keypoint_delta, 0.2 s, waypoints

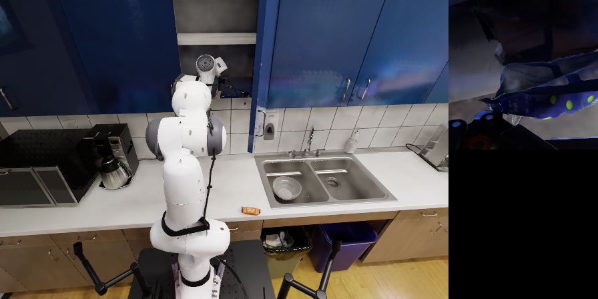R -71 349 1166, 1 47 88, -98 -18 11, 87. Camera 1219, 0 57 82, 100 0 0

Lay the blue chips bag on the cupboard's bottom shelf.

R501481479499500499499500499
